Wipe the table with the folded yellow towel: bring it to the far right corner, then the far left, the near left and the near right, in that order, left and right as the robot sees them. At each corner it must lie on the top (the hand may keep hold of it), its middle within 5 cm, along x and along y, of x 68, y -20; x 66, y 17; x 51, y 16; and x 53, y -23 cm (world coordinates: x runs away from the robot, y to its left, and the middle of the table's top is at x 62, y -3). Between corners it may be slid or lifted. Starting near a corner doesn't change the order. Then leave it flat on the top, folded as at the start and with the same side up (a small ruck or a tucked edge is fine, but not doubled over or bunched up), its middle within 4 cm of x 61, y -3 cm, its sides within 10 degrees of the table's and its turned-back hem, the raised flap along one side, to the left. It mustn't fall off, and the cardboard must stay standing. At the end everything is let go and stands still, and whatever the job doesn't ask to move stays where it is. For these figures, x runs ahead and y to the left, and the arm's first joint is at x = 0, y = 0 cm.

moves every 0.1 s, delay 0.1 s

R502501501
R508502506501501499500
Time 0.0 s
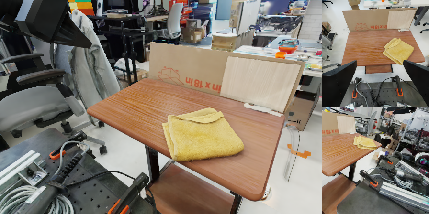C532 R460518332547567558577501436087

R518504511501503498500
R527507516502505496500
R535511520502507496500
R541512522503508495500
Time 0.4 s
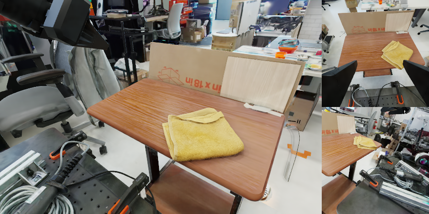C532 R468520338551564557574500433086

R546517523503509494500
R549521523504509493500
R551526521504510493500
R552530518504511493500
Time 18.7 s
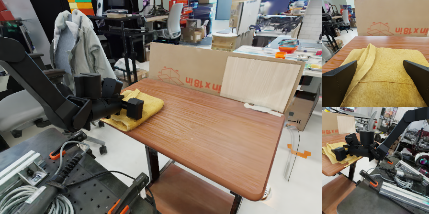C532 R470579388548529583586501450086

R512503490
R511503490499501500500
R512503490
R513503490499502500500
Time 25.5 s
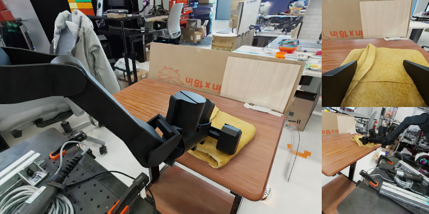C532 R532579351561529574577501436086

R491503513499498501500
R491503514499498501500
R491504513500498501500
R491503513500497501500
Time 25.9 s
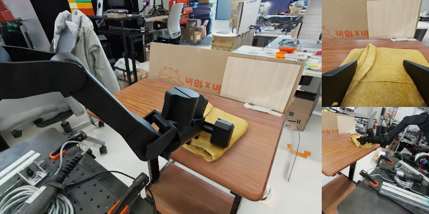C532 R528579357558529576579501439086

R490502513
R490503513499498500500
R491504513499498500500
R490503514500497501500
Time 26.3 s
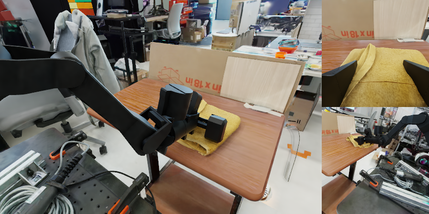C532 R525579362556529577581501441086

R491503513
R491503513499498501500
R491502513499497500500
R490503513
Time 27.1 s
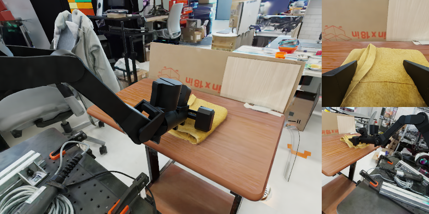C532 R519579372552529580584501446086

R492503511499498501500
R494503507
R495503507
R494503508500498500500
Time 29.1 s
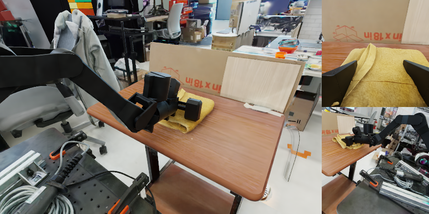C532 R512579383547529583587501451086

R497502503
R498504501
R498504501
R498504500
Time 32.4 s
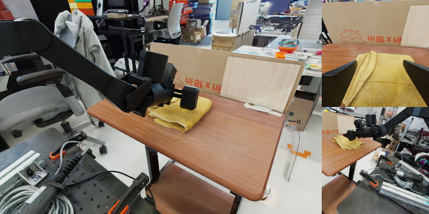C532 R508569380544539581588502452086

R494489491496500501500
R495488490496500502500
R495488489497500502500
R494488489496500502500
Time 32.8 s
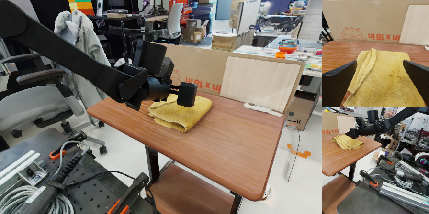C532 R506566376543545579588501452086

R494488490496500502500
R495489491497500502500
R497493496
R500495498
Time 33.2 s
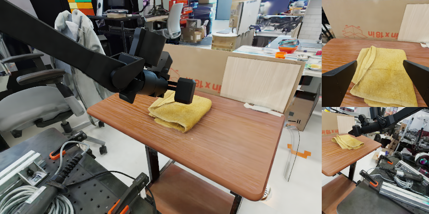C532 R504563372541550576587502451086

R500496500
R500496500
R500496501
R500497501
R501496500
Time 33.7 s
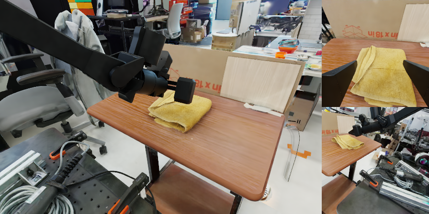C532 R504563372541550576587502451086

R500498500
R500498501
hold
hold
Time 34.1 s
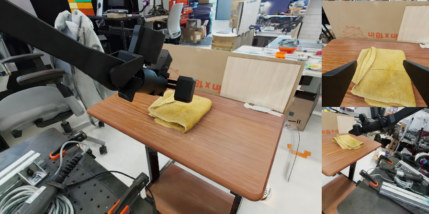C532 R504562372542550576587502451086

hold
hold
hold
hold
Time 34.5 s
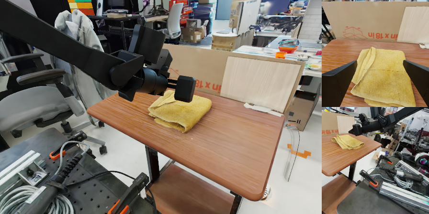C532 R504562372542550576587502451086

hold
hold
hold
hold
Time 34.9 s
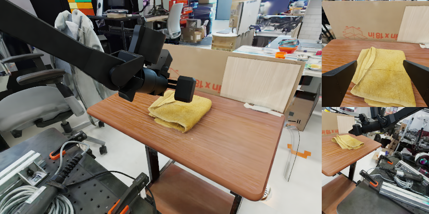C532 R504562372541550576587502451086

hold
hold
hold
hold
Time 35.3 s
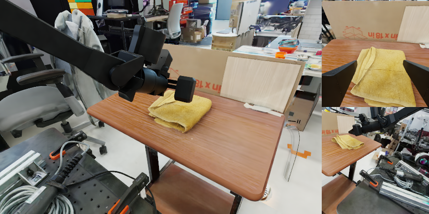C532 R504562372541550576587502451086

done
